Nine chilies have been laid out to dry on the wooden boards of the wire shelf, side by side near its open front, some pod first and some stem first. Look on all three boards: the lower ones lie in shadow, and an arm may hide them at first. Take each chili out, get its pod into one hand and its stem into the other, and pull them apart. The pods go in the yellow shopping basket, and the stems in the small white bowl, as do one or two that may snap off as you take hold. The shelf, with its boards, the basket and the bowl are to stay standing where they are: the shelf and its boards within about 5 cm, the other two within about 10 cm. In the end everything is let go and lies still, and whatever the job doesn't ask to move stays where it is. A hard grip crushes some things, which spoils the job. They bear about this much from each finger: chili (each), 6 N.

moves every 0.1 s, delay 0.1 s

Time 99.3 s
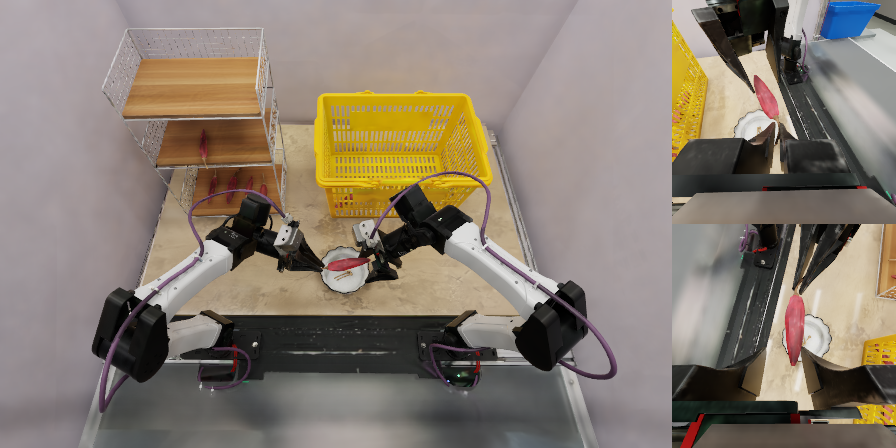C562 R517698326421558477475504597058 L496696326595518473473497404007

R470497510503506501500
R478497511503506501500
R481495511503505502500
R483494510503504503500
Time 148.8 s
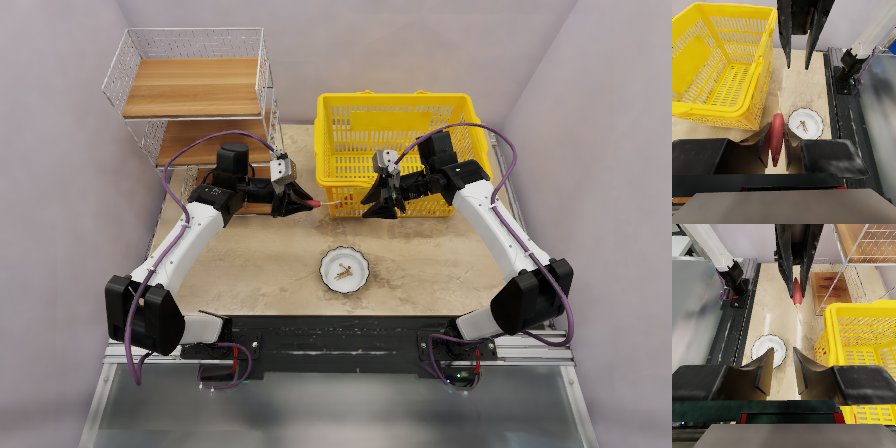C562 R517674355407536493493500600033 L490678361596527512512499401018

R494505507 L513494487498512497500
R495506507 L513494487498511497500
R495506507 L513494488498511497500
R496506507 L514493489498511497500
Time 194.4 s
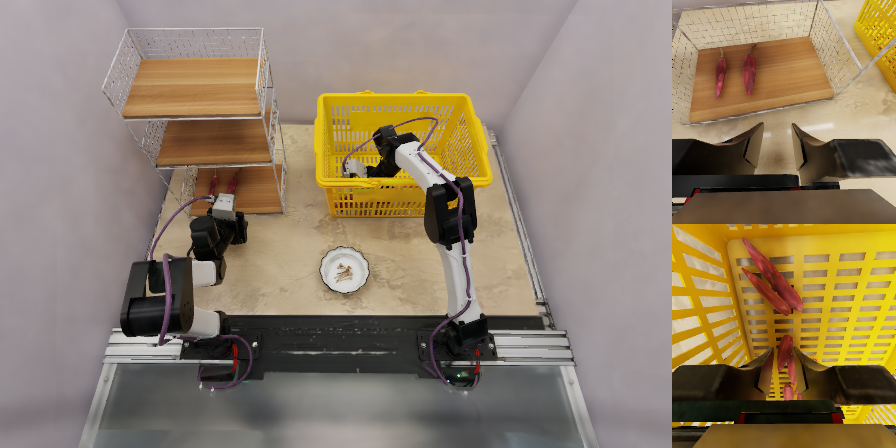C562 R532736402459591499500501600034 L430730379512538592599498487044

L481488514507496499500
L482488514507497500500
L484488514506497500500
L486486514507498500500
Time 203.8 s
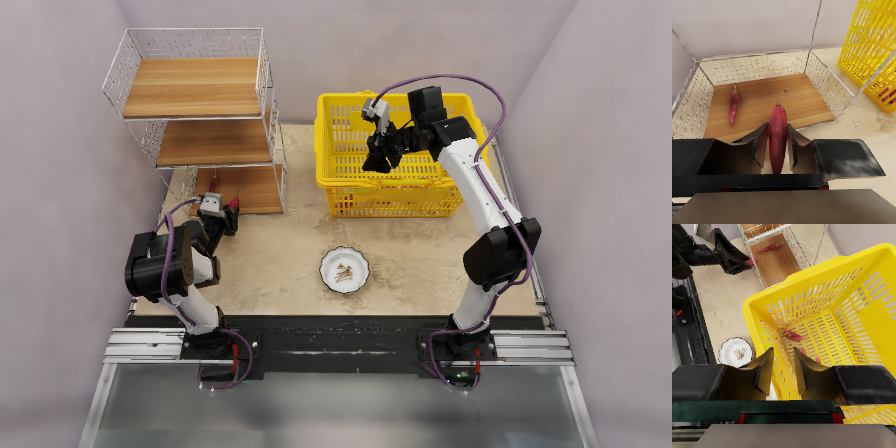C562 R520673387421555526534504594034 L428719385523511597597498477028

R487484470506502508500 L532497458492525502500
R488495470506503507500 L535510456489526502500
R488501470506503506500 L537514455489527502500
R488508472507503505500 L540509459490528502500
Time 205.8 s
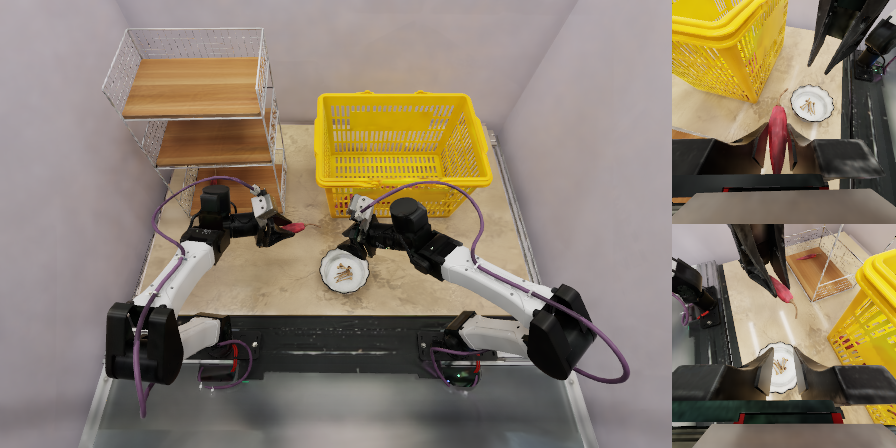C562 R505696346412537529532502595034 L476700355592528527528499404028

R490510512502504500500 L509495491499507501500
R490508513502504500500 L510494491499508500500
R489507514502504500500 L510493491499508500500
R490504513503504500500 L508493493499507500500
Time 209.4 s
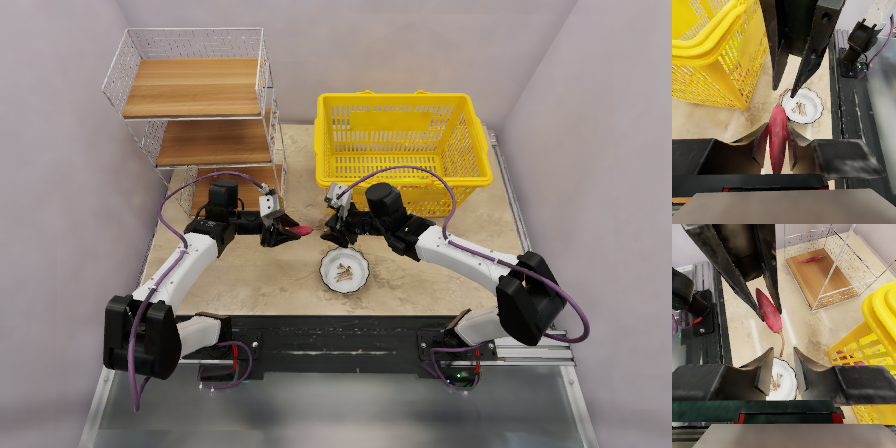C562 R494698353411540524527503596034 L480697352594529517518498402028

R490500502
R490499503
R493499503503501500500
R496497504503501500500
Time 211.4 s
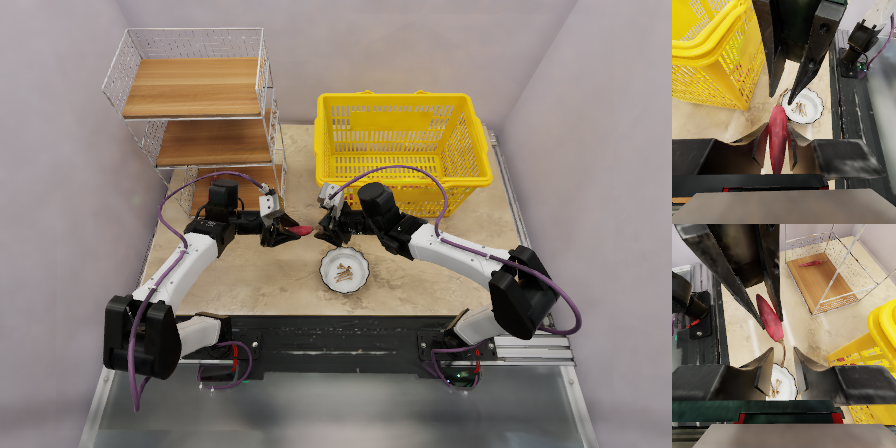C562 R490698354411539524527500596034 L480697352594529517518498402028

R500501499499500500473
R500501499499500500481
hold
hold
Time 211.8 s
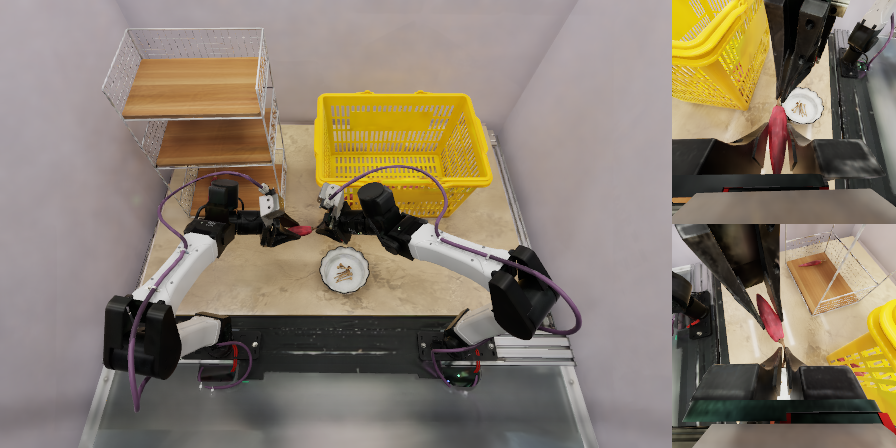C562 R490698354411539524527500596007 L480697352594529517518498402028

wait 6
R503501500 L498500499
R504501500 L496501499
R507500500 L493501498
R510500500 L491501497
R512499500 L489501497
R512499501 L490501498
R510497501 L493499499
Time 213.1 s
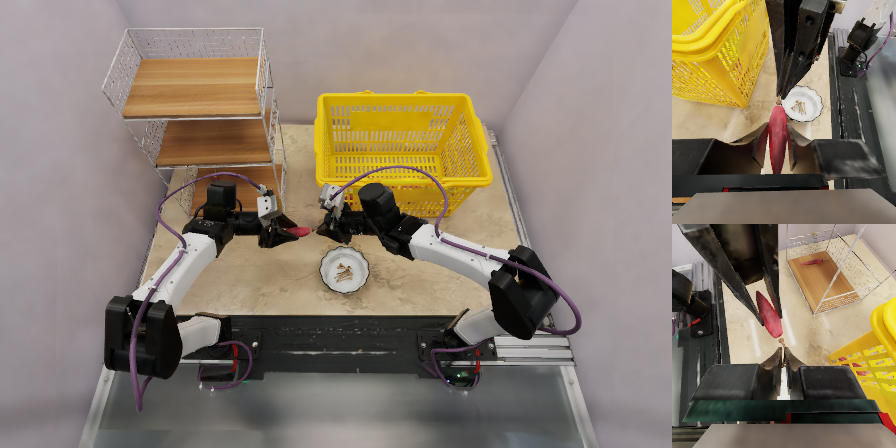C562 R491699354411540524526501596007 L478698352594529517519497402028

R506495499 L498497497
R506495498 L499496497
R506495499 L499496497
R506496499 L499496497
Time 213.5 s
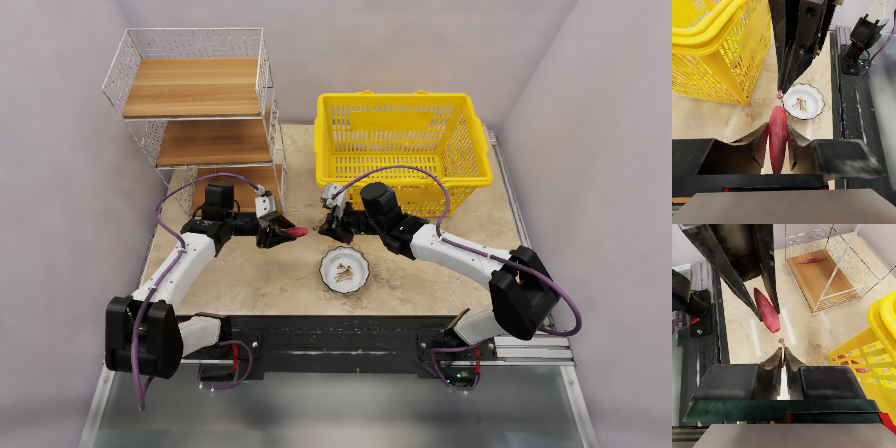C562 R492699354411540524527502596007 L477699352594530518519497402028

R505496499 L500496498
R503499499 L500496499
R502501499 L500497499
R501502500
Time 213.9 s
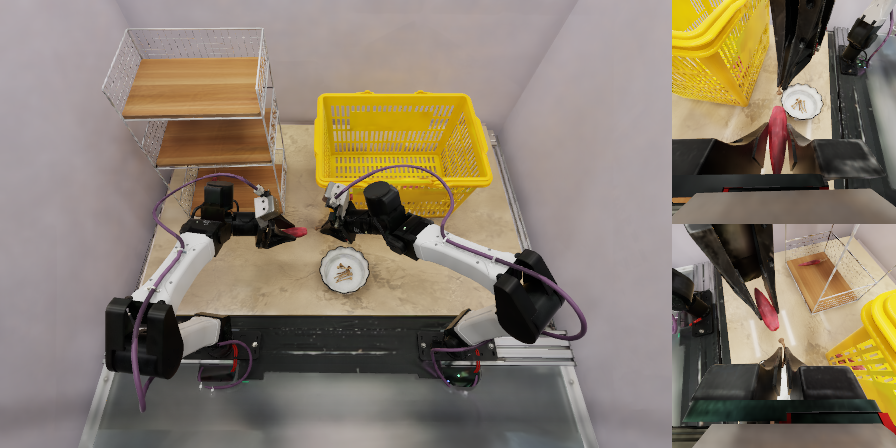C562 R493697354411539524526501596007 L477698352594529517518498402028

hold
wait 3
R500501500500501499500 L503495503500499501500
R501503499 L505490506500498502500
R503506497499501498500 L511478511500496503500
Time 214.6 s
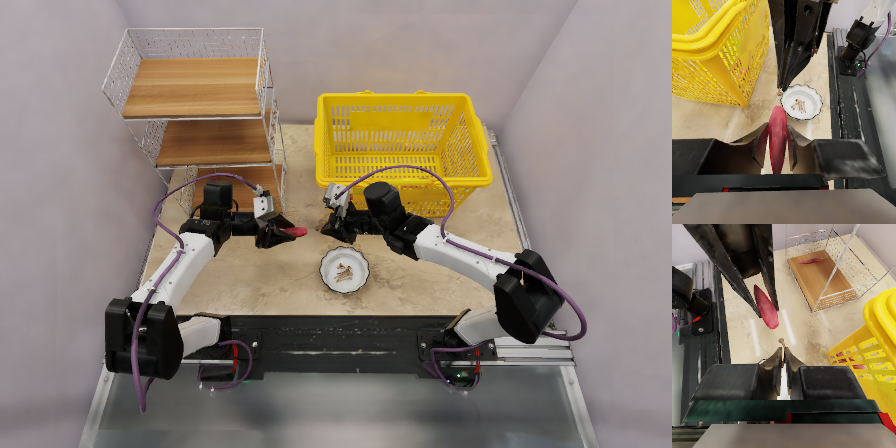C562 R494698353411540523526501597007 L477697352594529517518498402028

R505508495499502497500 L516470515499494505500
R505508495499502496500 L516474514497493506500
R506508495500502496500 L516474516496491506500
R506508495500503496500 L515479518493489507500
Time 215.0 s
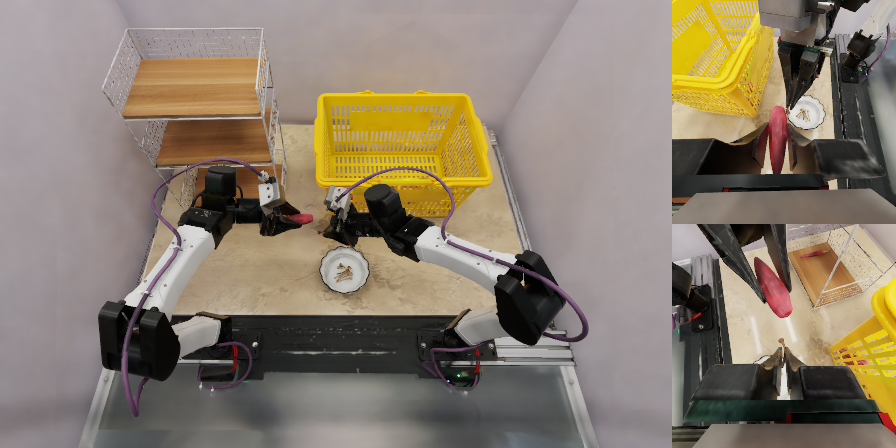C562 R495700352412542523527502596007 L482685355594529519518505402028

R506510495499503496500 L514484518492489507500
R507511494499503495500 L516483521493487507500
R507512492499503495500 L517483523493486507500
R508514491498503494500 L520483528493484508500
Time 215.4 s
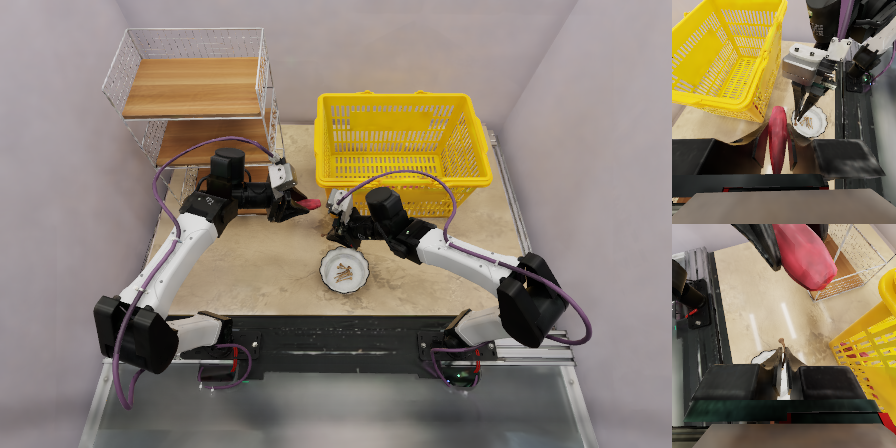C562 R497702351414545524529503596007 L487676359592533523523504403028

R508515490498503493500 L522483533493483508500
R508515491498503493500 L522490537492481509500
R509516490498503493500 L522497539492481509500
R510516490498503493500 L522505542492480509500
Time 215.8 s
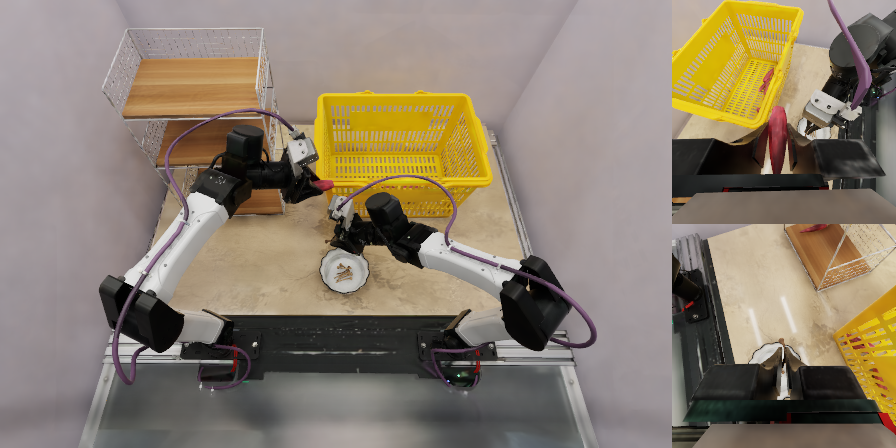C562 R500706349417550525530503595007 L495667367587538531532504405028

R510515491498503493500 L522510543492480509500
R509514491499503494500 L522514544493481509500
R509515491499503494500 L522516544493483509500
R509515490498503493500 L521520543494484508500
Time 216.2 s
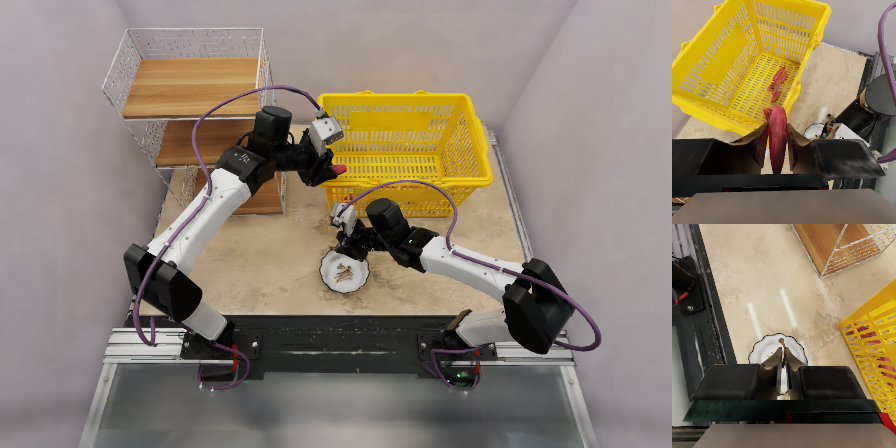C562 R503711346420555525532504595007 L503667379580546539543501410028

R509515491498503493500 L521523542494485508500
R509515491498503493500 L521527540494486508500
R509517491498504493500 L522527539494487507500
R508518491498504493500 L522529537495488507500
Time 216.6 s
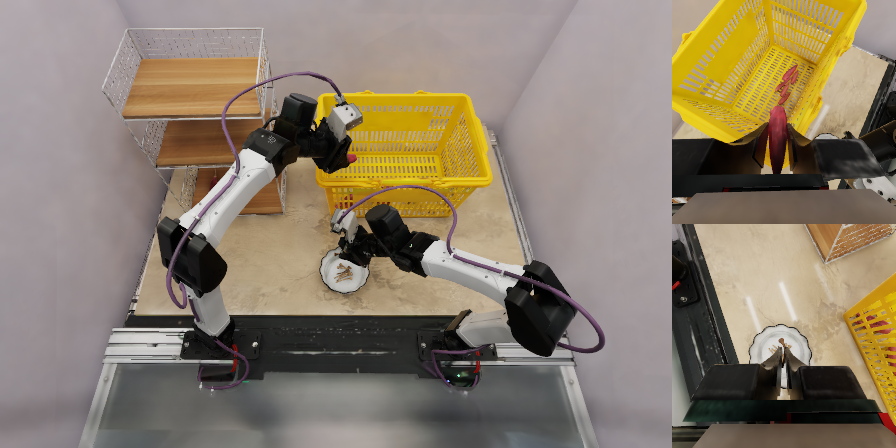C562 R506715343424560525534504594007 L510672391573554543551500414028

R506518493498504493500 L522531535495488507500
R504518495497504493500 L522533532495489506500
R502519497497504493500 L522535531495489506500
R501521498497504493500 L521538528495489506500
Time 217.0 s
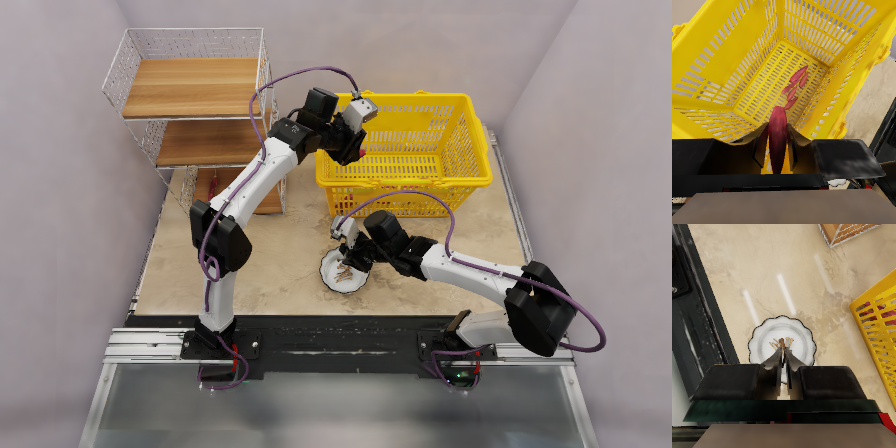C562 R507718341428564525535503594007 L517680401567559545556499417028

R500524498496504493500 L520540526496489506500
R499523498497504494500 L519544521496490506500
R498521499498504495500 L517546518496490506500
R497518500499503497500 L514548515495490506500
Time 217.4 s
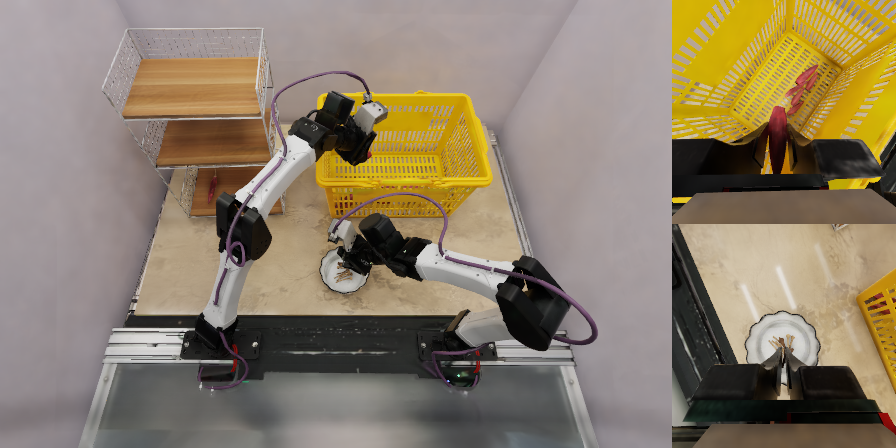C562 R508723340432569524537503593007 L522691408562565545560498420028

R496516502500503498500 L512549513496490507500
R495514503501503500500 L508550510495491508500
R494513503502503500500 L506551507495491509500
R494512503502502501500 L503550503494492510500
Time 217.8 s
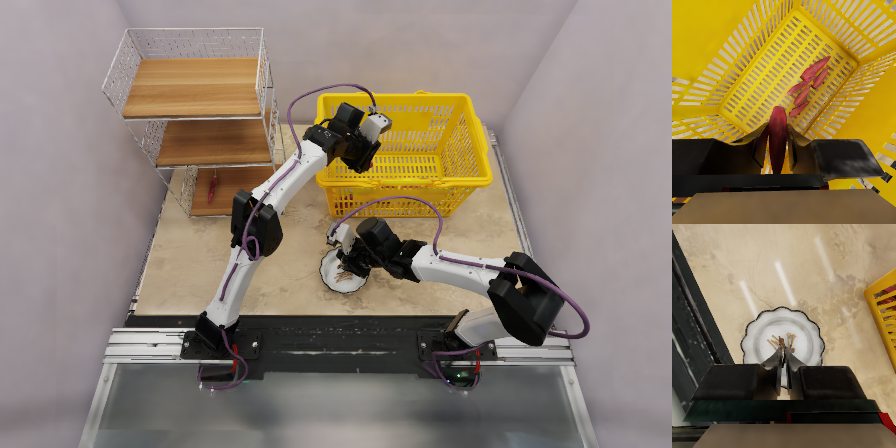C562 R508727340433570525538503593007 L525705411556571543564497423028

R493510503502502502500 L499551499494492511500
R494510503503502503500 L494547495493493512500
R494509503503502503500 L491542493493493512500
R494507503503502503500 L491536493494494511500
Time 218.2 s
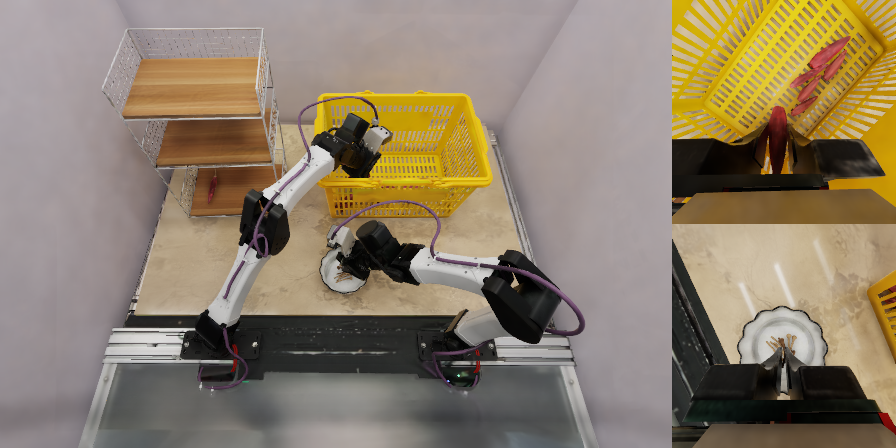C562 R508730340432569526538502593007 L524717410548578539567497425028

R494505504503502503500 L490531493495494510500
R494505504503501503500 L491526494495495509500
R495505503503501503500 L491522494496495509500
R495505503502501503500 L492522495496495508500
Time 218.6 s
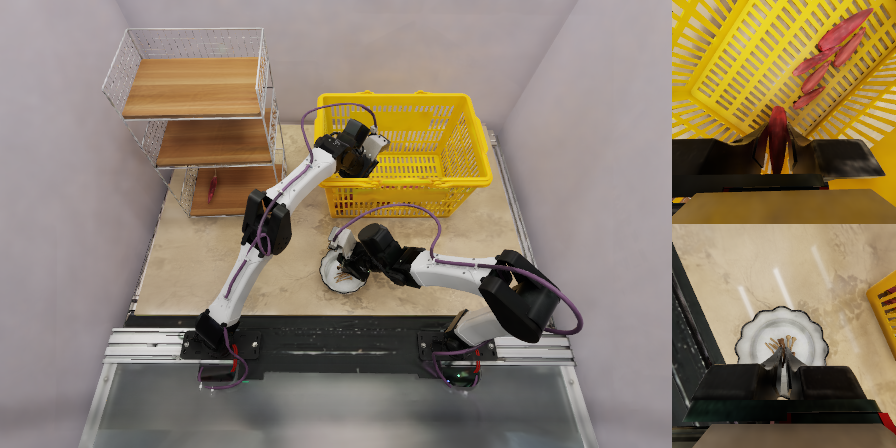C562 R507731341431567527538501593007 L521723408542584535568497427028

R496504502502501502500 L492521496497495508500
R495503502502501502500 L492518496498495508500
R495503502 L492517497498495508500
R496504502502501502500 L493516498498495507500
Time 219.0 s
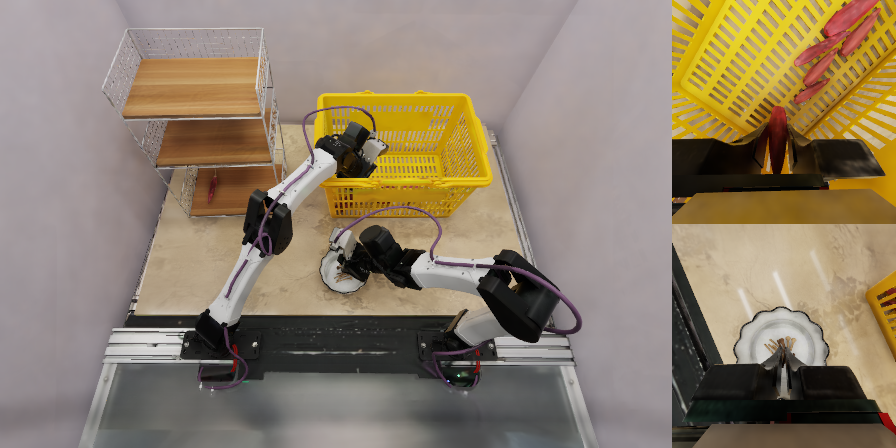C562 R507731341429565528538500593007 L519726406539586532568497427028

R497503502 L494516498498495507500
R499502501 L494516498498496506500
L495514499499496506500
L496512500500496505500
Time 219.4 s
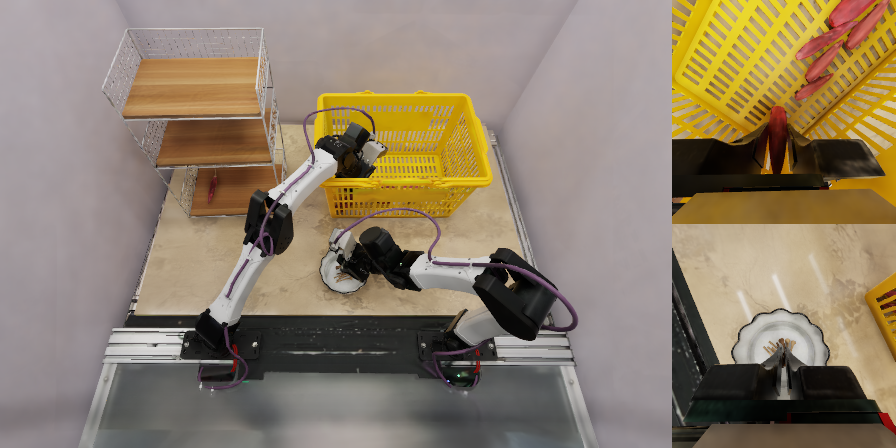C562 R506732341428563530538499593007 L518727405536588530569497427028

L497511501501496505500
R501502499 L498511502501496504500
R501502498 L498511502501496504500
L498511502501496504500
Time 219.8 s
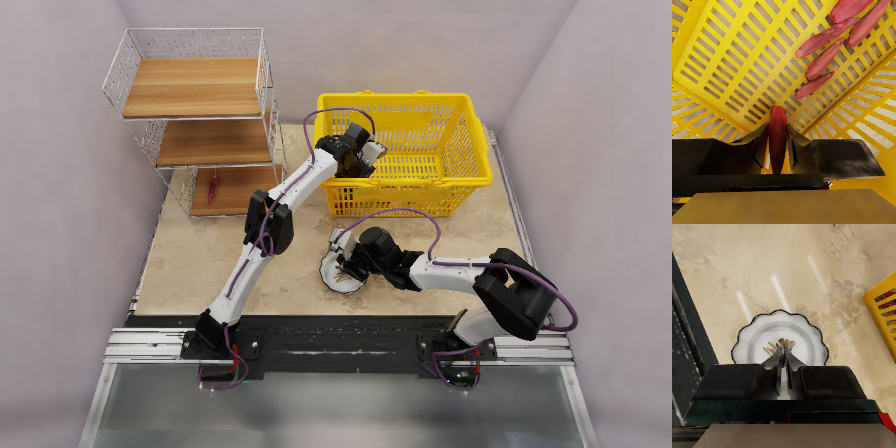C562 R506732342428563530539499592007 L517727405535589530569497428028

L498511501501496504500
L499510500500497503500
L501508500
L502506499
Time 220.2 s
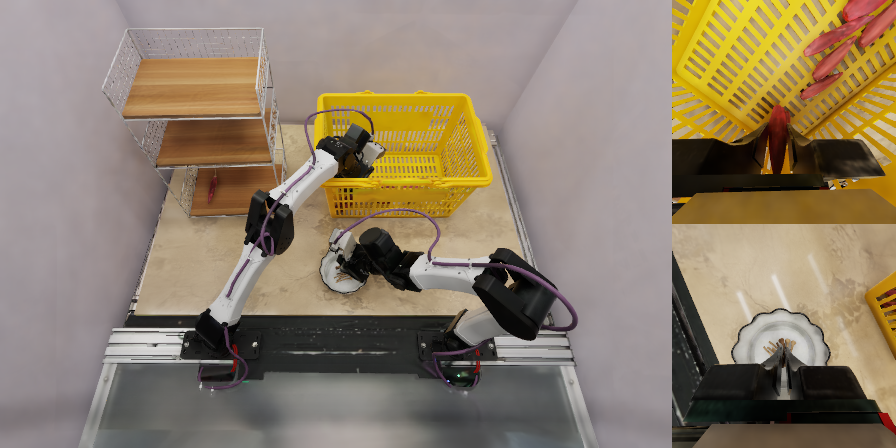C562 R506732341429563530539499592007 L516729405531590532571500430028

L502504499
hold
L501498500
L501498500
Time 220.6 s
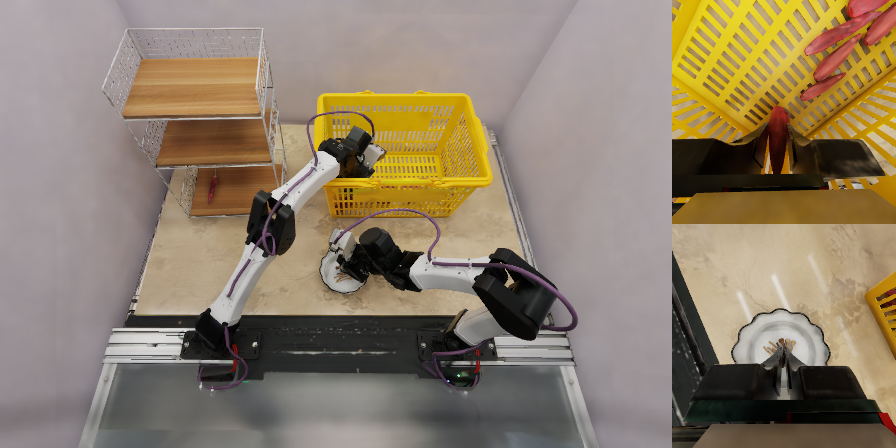C562 R506732341429563530539499592007 L516731405530590531572500431028

hold
hold
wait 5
R500500500500500500515 L500498499500501500516
R500500500500500500515 L500498499500501500516
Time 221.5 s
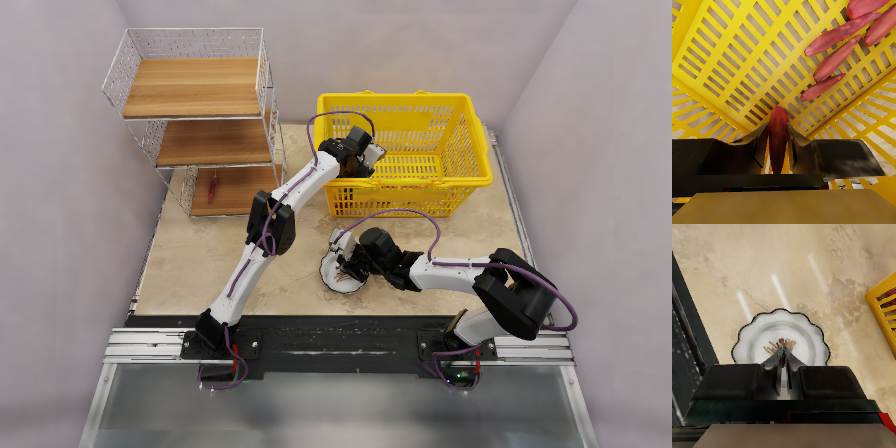C562 R506732341429563530539499592008 L516731405530590532572500431030

R500500500500500500512 L500499499500501500512
hold
hold
hold
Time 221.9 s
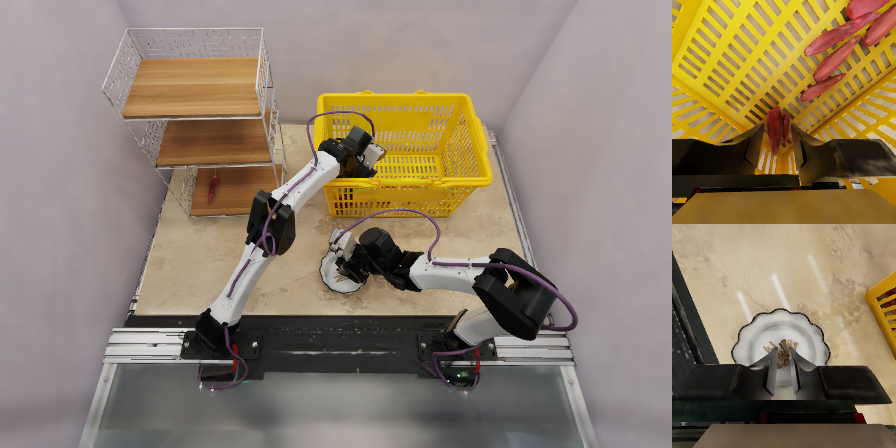C562 R506732341429563530539499592021 L516731405530590532572500431043

R500493500498500499500 L503496502502500498500
R501486499497501499500 L506493505503500496500
R505471497498501501500 L513481512508499492500
R507453496500501505500 L520466519513498488500
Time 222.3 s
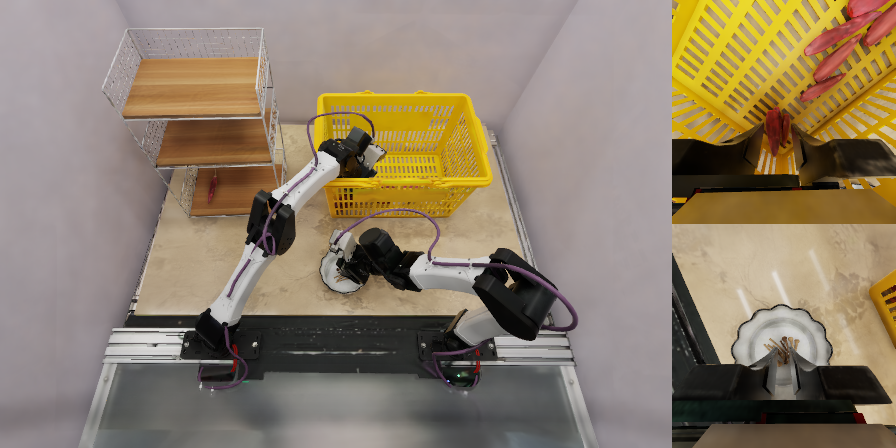C562 R508733340430566529539501592021 L517731405531590532572500430043

R509449497503500509500 L520452521515497486500
R511457496503499509500 L518437519517496485500
R514470496502499507500 L516425518518495484500
R513486495500499504500 L512432515515495486500
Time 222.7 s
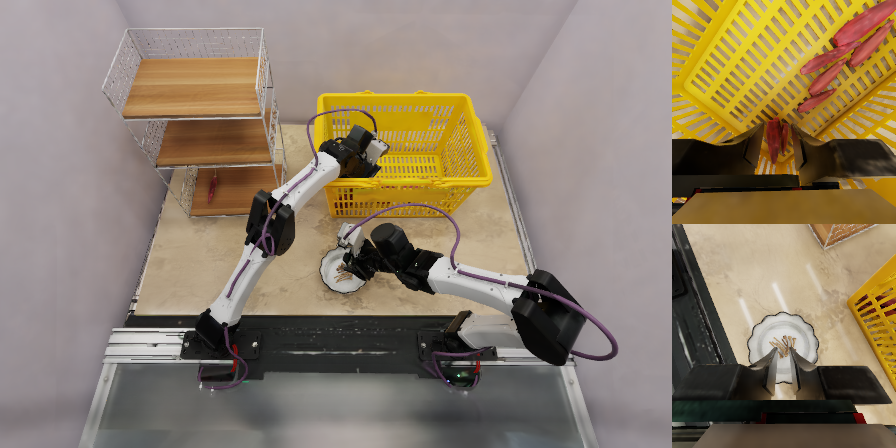C562 R509719340425557532539500592021 L521727409537584539572500431043

R514490492500498503500 L508433511514495487493
R515490492500498504500 L502438507512494489493
R516486493501498505500 L498437503511493490495
R512486495502498504500 L498442503511494491500
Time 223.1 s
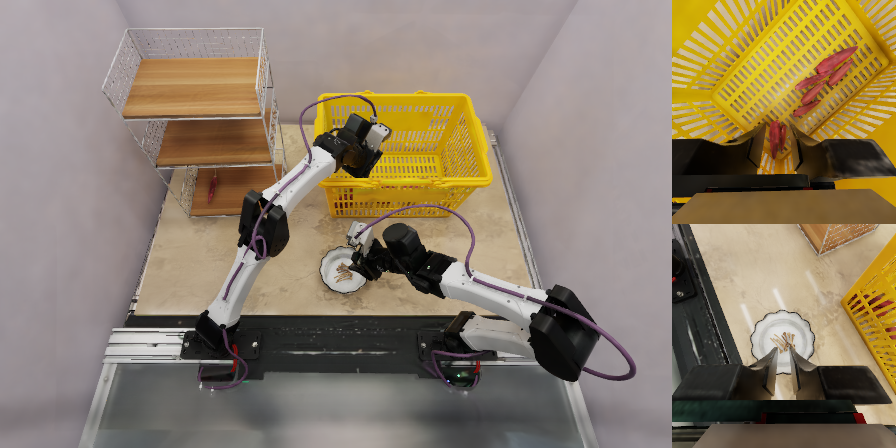C562 R513715338422554533540501592021 L523713411544576548574500433037

R509489495502498503500 L494439500511493491500
R507495495501497502500 L490440497511493492500
R508497495 L485440493510493492500
R506497497 L488449497509494493500
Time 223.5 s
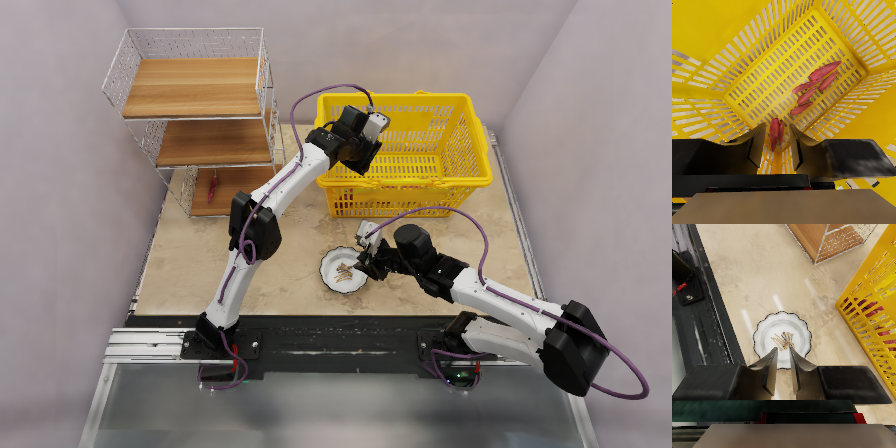C562 R516711337420549534540500592021 L522700409546571553576499435037

R504497497 L486448495509494493500
R503499498 L482450493509493493500
R502499499 L483462494507493495500
R502499499 L479459490508493495500
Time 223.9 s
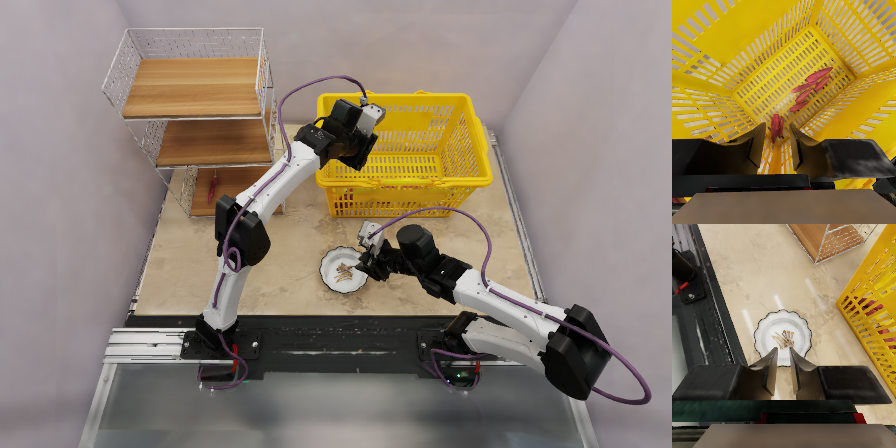C562 R516711337420549534539501592021 L519690405547567556577499437037

R502498499 L476455490509493494500
R502498499 L469458484508492494500
R501498500 L466455482509492494500
L464456482510492493500
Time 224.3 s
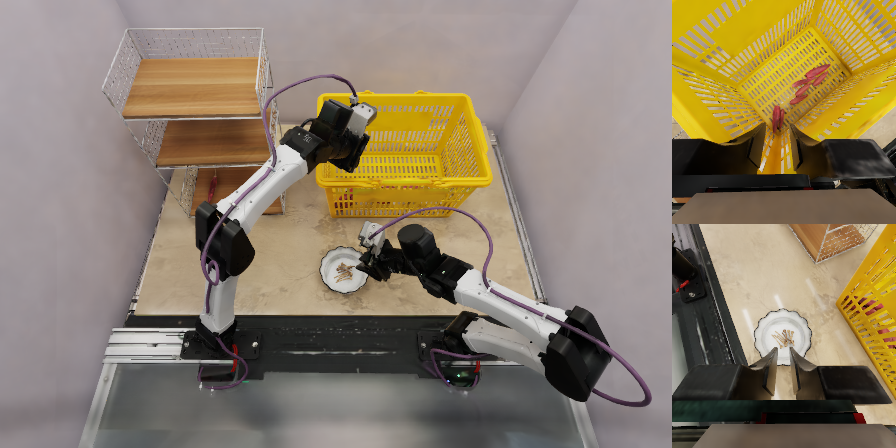C562 R517711337420549533538501592021 L513683399547565559579499439037

L462460483510491493500
L459468485509491494500
L456474487509490494500
L454480489509489495500
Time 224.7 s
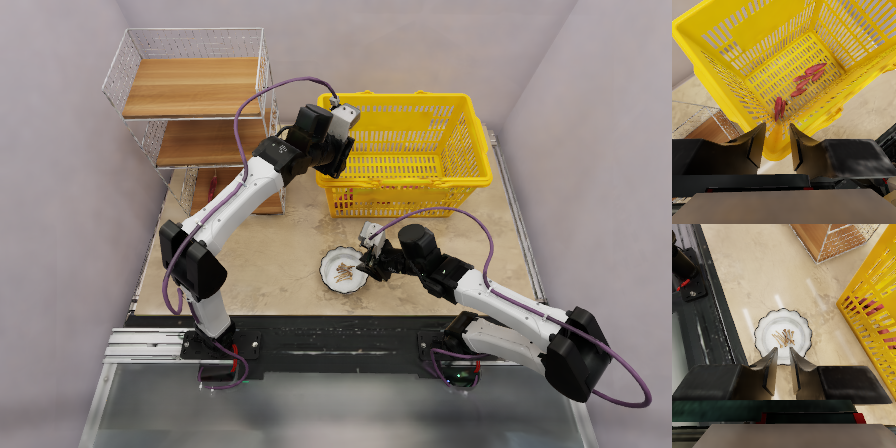C562 R517711336419549533538500593021 L503675389548561564581499441037

L453485489509489495500
L453488491510489494500
L453491492510488494500
L453496495510488494500
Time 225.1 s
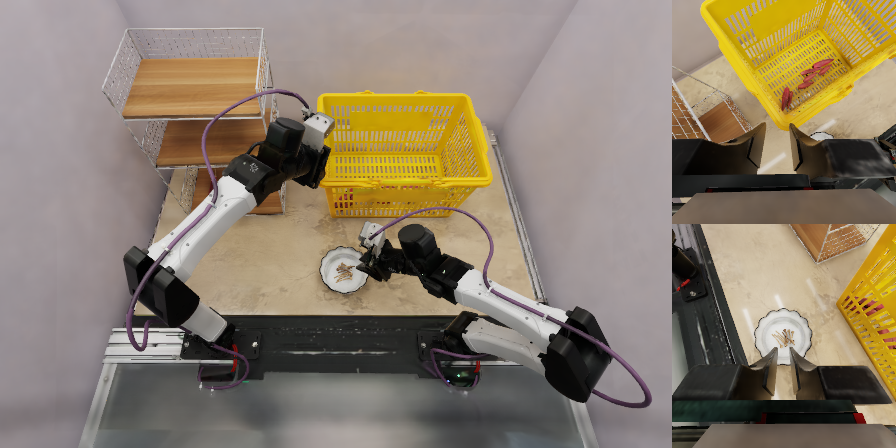C562 R517711336419549533538500593021 L490674382545557569584499446037

L455499497510488495500
L455504500510488495500
L456507502510488495500
L457510504510488495500
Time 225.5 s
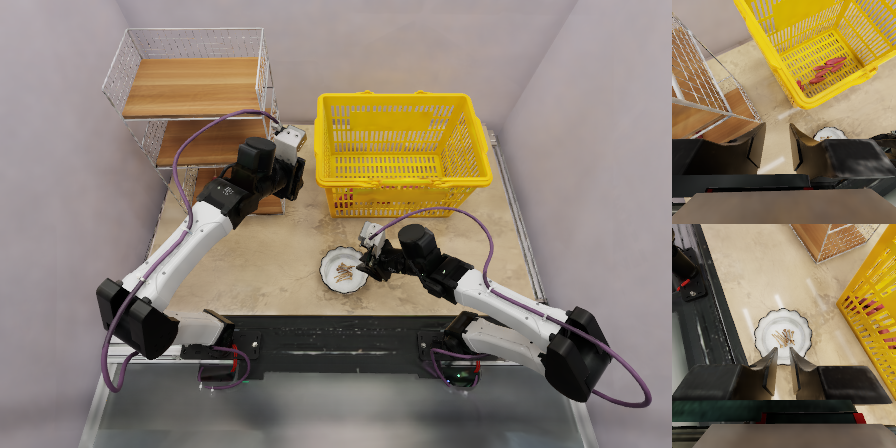C562 R517711336419549532538501593021 L476677377539553575589499454037

L458511506511489496500
R499498501 L461512508511490496500
R500498501 L462513509510491496500
R500498501 L464514511510492497500
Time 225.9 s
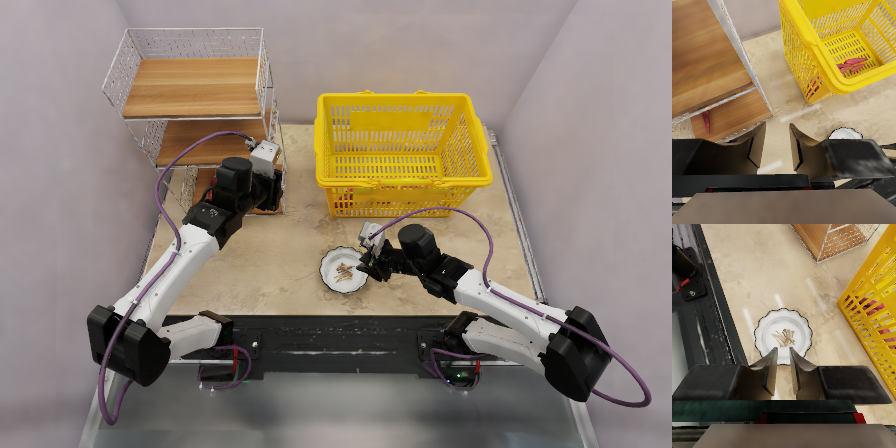C562 R517711336419550532538501593021 L463685376532550581593499464037

R499498501 L464515512510492497500
R499498500 L465517512510493498500
L465517513510493498500
L465516514510493499500
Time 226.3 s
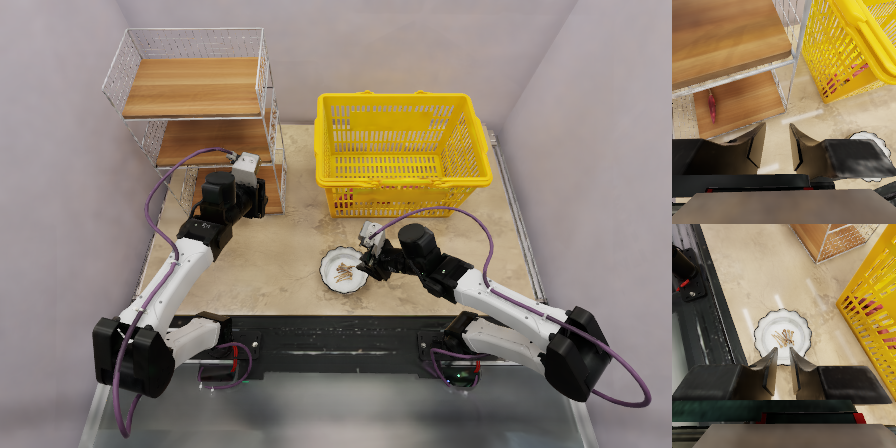C562 R517711337419549533538500593021 L453694377526548584596497472037

L465515515510493499500
L465514515511493500500
L465516516510493500500
L464519516510493500500
